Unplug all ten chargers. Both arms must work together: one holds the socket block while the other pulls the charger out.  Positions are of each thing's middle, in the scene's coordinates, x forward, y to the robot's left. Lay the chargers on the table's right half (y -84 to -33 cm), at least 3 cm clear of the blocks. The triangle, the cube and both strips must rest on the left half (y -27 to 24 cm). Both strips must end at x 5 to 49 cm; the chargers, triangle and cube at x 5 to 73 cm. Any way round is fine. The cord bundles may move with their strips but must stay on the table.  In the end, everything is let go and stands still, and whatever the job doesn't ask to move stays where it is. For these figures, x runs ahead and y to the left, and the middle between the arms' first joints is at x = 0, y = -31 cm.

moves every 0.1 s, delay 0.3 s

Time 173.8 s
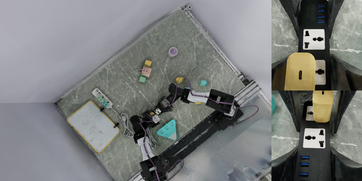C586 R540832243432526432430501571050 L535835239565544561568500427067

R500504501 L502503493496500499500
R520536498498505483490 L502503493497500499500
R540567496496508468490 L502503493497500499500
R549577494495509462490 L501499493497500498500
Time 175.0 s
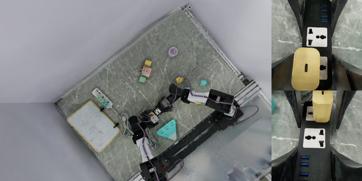C586 R540832243431526432430500572050 L532832238565543563570498429068

R573598490494511449490 L500481495504502497500
R573598490494511449490 L501485495504502497460
R573598490494511449490 L502487494503502497460
R573598490494511449490 L501487495503502498460
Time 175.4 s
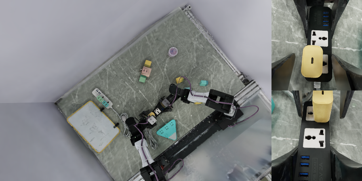C586 R540832243431525433430500572050 L530827238566540564571497429068

R573598490494510449490 L501487495503502498482
R573598490494510449490 L501488495502501498484
R573598490494510449490 L501488495502501498485
R573598490494511449490 L501488495502501498485
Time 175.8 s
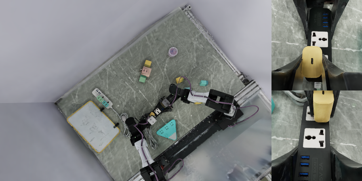C586 R540832243431525433430500572050 L530826238566539564570498429028

R573598490494511448490 L501488495502501498490
R573598490494510449490 L501488495502501498490
R573598490494510449490 L501488495502501498490
R573598490494510449490 L501488495502501498490
R574598490494511448490 L499475503510503498490
R574598491494511448490 L497462512519505499490
R574598493494511448490 L496454516523506500490
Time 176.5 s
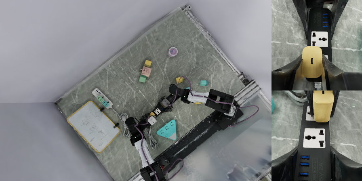C586 R540832243431525433430500572050 L530826238566539564570499428028

R574598493494511448490 L496451519525507502490
R574598493494511448490 L498462517520506503490
R574598493494511448490 L499473513515506503490
R574598493494511448490 L499478510512505502490
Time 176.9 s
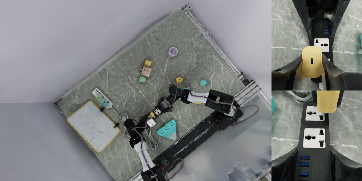C586 R540832242431525432430500571050 L530820238568532566569503428028

R574598493494511448490 L498478509512504503490
R574598493494511448490 L491484501510503503490
R574598493494511448490 L484491492507502503490
R574598493494511448490 L486498493504501502490
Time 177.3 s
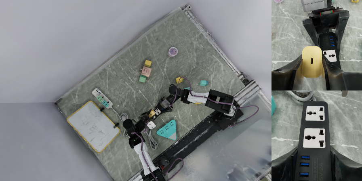C586 R540832242431525432430500571050 L529808243572521567564517425028

R574598493494511448490 L493504494
R574598493494511448490 L503508497
R574598493494511448490 L504507499
R574598493494511448490 L504506501
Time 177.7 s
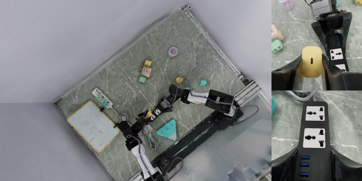C586 R540832242431525432430500571050 L524803242571517568564525427028

R574598493494511448490 L504506501
R574598493494511448490 L503506502
R574598493494511448490 L503506502
R574598493494511448490 L503506502
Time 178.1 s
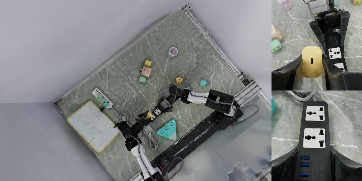C586 R540832242431525432430500571050 L524803241572517567563525426028

R574598493494511448490 L503506502
R574598493494511448490 L503506502
R574598493494511448490 L503506502
R574598493494511448490 L502506502
R574598493494511448490 L501506501
R574598493494511448490 L501506501
R574598493494511448490 L501506501
R574598493494511448490 L501506501
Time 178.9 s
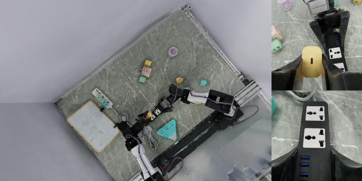C586 R540832242431525432430500571050 L524803241572517567563525427028

R574598493494511448490 L501505501
R574598493494511448490 L501506501
R574598493494511448490 L501505501
R574598493494511448490 L501505501
R574598493494511448490 L501504501
R574598493494511448490 L501504501
R574598493494511448490 L501504501
R574598493494511448490 L501504501
R555572495495508461490 L501504501
R536546496497506474490 L501504501
R518521498498503487490 L501503501
R501499499500500498490
hold
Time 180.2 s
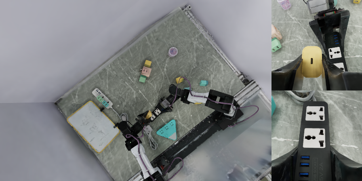C586 R540832242431525432430500571050 L524804241572517567563525426028

R503503499499500497490
R503505500499501496519
R503505499499501496519
R503505499499501496517
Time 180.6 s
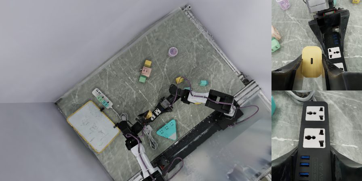C586 R540832242431525432430500571050 L525804241572517567563524426028

R503505500500501496500
R503505500500501496500
R503505500500501496500
R503505500500501496500
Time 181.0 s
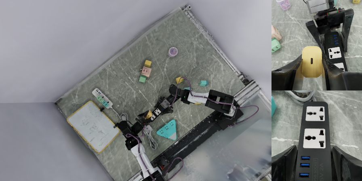C586 R540832242431525432430500572067 L524804241572517567563525426028

R503505500500501496500 L504502497496496501490
R504505500500501496500 L509502495492493501490
R505498502500501496500 L520502488484484503490
R507491504500501496500 L529500483478477505490
R513475511500501496500 L534497479472469507490
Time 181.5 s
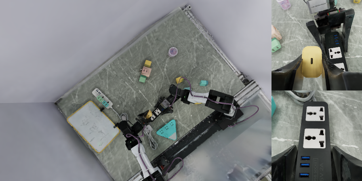C586 R540832242431525432430500572067 L525805241572518567563524426028

R517459517500501497500 L532499480468463507490
R520444533501502500485 L528510478463458506490
R520436548502504502485 L524521474458454505490
R522438562502505502489 L525526481455454508490
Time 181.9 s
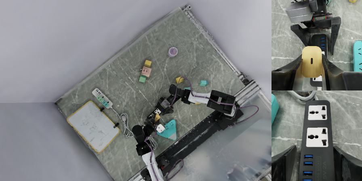C586 R542831242432528432431505572068 L538802236561534571571517431028

R523441569502506502500 L526519491457456511490
R526447567501505501500 L535520506458462515490
R528450564500505501500 L542527512457467516490
R524457546 L549529515456471517490
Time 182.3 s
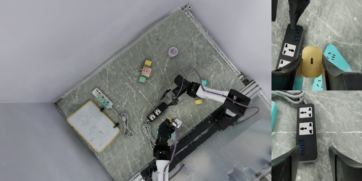C586 R546815258426531440438503578053 L556805229539565566586499450028

R520463530499500502500 L553527514456475517490
R514474510499497503500 L544525508462479516490
R509483500498496503500 L534526499466483514490
R505485497499496504500 L510529486474487513490
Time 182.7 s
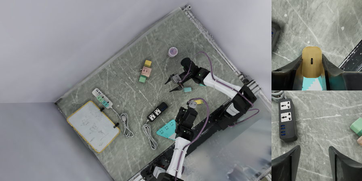C586 R552803280421533449447502584053 L577812237517591538595494471028

R501483498500496506500 L496530482481490510490
R500481500500496507500 L487530481488493508490
R499481501501497507500 L488529487494496505490
R498481501501497507500 L490528492497497504490
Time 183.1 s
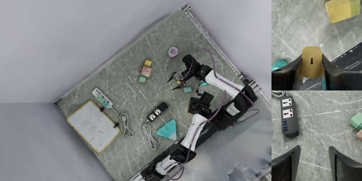C586 R555803281422535448446505584053 L593822243505599512599497484028

R498481501501497507500 L492525496498498503490
R498481501501497507500 L494514500
R499481501501497507500 L495508501
R498481502501497507500 L493506498499498503520
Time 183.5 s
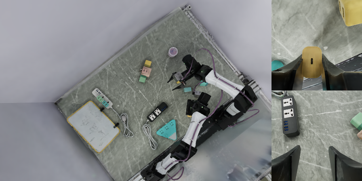C586 R555803281422535448446506584053 L591830239501600504599500488028

R498481502501497507500 L492505496499498503520
R498481502501497507500 L492505496498499503518
R498482501500497507500 L491506496498499504500
R498482501500497507500 L491504496498499504500
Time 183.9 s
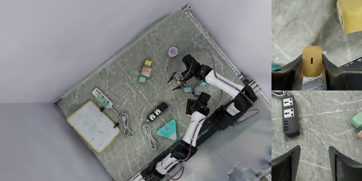C586 R555803281422535448446506584053 L592832240502600506599499488037

R498482501500497507500 L491504496498499504500
R498482501500497507500 L491504496498499503500
R498482501500497507500 L491504496498499504500
R498482501500497507500 L491504496498499504500
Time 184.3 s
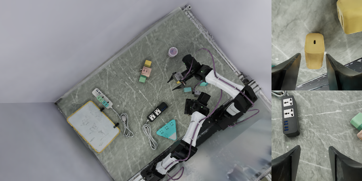C586 R555802281422535448446505584053 L592832240502600506599499488047

R499484501500498506500 L491496495498499504500
R500489501500499505500 L491487496498499504500
R501493501 L488468496499498504500
R501495502 L485450497500497504500
R501495502 L462449498506494506515
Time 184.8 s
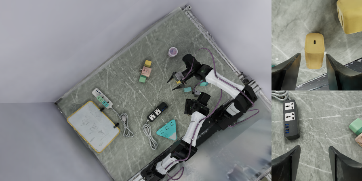C586 R554800281422532446444504583053 L592832240502600506599499488047

R501495502 L440452497510490508515
R501496503 L411462497517485510511
R501496503 L392466508524481511500
R501496503 L385473516530479512500
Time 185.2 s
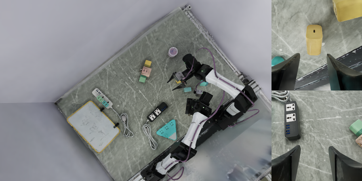C586 R554799281422531445443504582053 L591823240501600507599499489056

R501496503 L387478522532480513500
R501496503 L390482523533481515500
R501496502 L391483522532481515500
R501496501 L389481522532481516500
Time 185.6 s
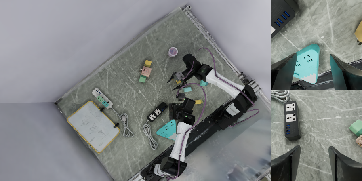C586 R554799281422531445443504582053 L562816237492597521599507509061

R501496501 L388478522533481516500
R501496501 L387477521533481517500
R501496501 L387476519533481517500
R501496501 L388474518532481517500
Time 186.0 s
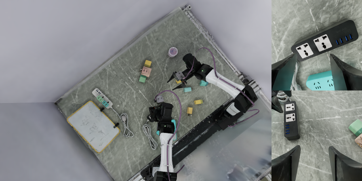C586 R554799281422531445444504583053 L531816240476588542594511531061

R501496501 L389472517532481518500
R501497500 L391470518532482517500
R501497500 L394473518531483516500
L407485523525487514500
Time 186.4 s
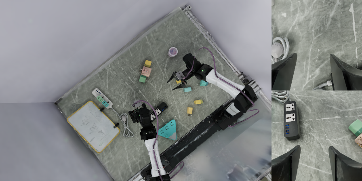C586 R554799281422531445444504583053 L503815243460574554586510550061

R501502499 L419494526519491511500
R501503499 L443492529514496509500
R501503499 L457482530512498509500
R501503499 L472474521511499508500
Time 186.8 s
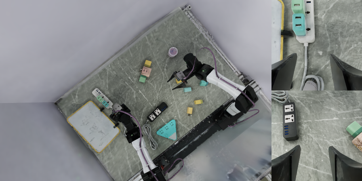C586 R554797281421530446444501583053 L471812246440553560572504569061

R501503499 L481474512508499507500
R501503499 L485480504506498506500
R502503499 L486484501504498505500
R501503499 L486485500504498505500
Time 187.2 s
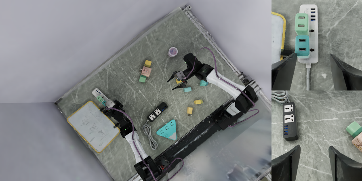C586 R554797282421530446444501583053 L459816254437547562571501571061

R501502499 L487486500504498505500
R501502499 L487486500503497505500
R501502499 L487487499503497504500
R501502499 L487487499503497504500
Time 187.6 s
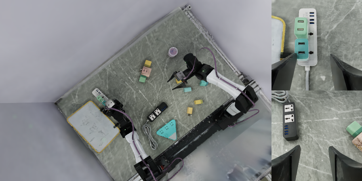C586 R554797281421530446444501583053 L459815255437545563571500570061

R501502499 L487487499503497504500
R501502499 L487487499503497504500
R501502499 L487487499503497504500
L487487499503497504500
L488488499503498504500
L490490499502498504500
L494494500501499503500
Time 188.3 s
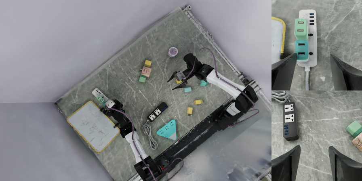C586 R554798281421530446444501583053 L458814255437544564571500570061

L497496500
L498497500
L498497500
L498497500
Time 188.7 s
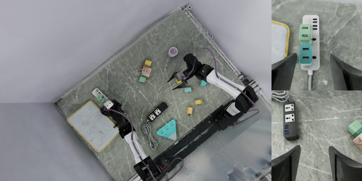C586 R554798281421530446444502583053 L456812255435542564570500571061

L498498499
L498498499
L498498499
L498498499
L498498499
L497501500
L495504501
L491511502500498500500
L488519504
L487528505
L488533505
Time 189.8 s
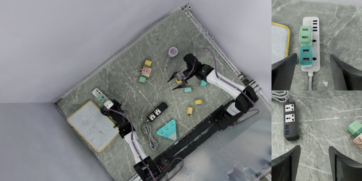C586 R554798281421530446444502583053 L456811256435540564571501571061

L490536506
L491536508
L492533509
L492531510
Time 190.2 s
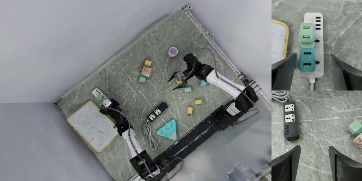C586 R554798281421530446444502583053 L452821257434542562569501572061

L493521508503500502500
L494513507503500502500
L496506504502500501473
L499506501500500500473
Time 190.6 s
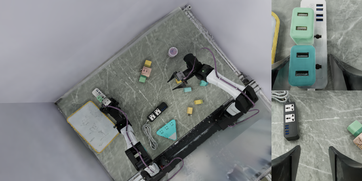C586 R554798281421530446444502583053 L450834259434543562569502572061

L500506499499500499480
L501506498499500499486
L501506498499500499486
L501506498499500499486
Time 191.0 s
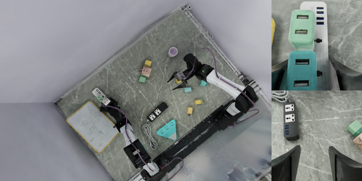C586 R554798281421530446444502583053 L448835260433540563569501573050

L501506498
L501506498
L501506498
L501506499
L503501498
L505496498
L509484498
L512471498
L522463498499503499490
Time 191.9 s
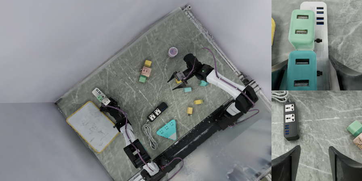C586 R554798281421530446444502583053 L448835260433539563569501573050

L529455498499506499490
L542456500502514500490
L554459504503522501490
L564467506504530502490
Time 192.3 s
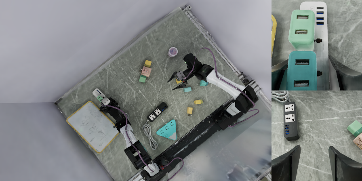C586 R554798281421530446444502583053 L450833259434543562569502572050

L569472508505534502490
L571474510506537502490
L571470512508538503490
L570466513510538503490
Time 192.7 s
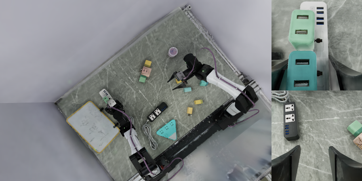C586 R554798281421530446444502583053 L460829257443546568577502563050

L570463512511539504490
L570464511511539504490
L571466509510540503490
L572469507510540502490
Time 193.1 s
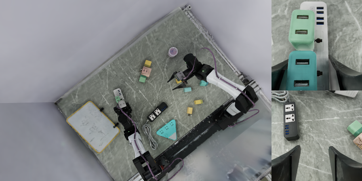C586 R554798281421530446444502583053 L477831256468550581593499537050

L573473503508540501490
L568478499507540501490
L564482497506541500490
L556484496506541500490
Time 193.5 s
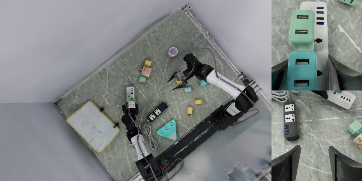C586 R554798281421530446444502583053 L495827258500546589600498502050

L550485497507541500490
L545486499507541499490
L543492498506540498490
R494501497500498500500 L539503494503534497490
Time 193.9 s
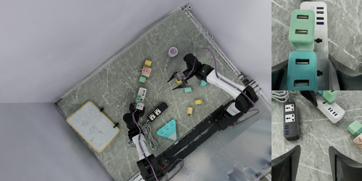C586 R554798281421530446444502583053 L509827257528545585595497470050

R488502494500497500500 L536509491503529496490
R472505487500493500500 L531513491503521495490
R458508481500490500500 L526514493503516495490
R443513475500488499500 L522507496504512495490
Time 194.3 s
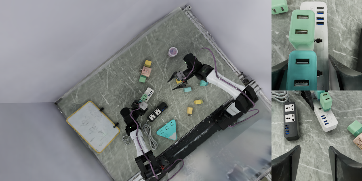C586 R554798281421530446444502583053 L515829259551544574583500444050

R440518473500487498500 L520503497503509496490
R441519475500489498500 L521530476488504494490
R444517478500490498500 L522560455473499493490
R458516483500493497500 L524570446467498493490
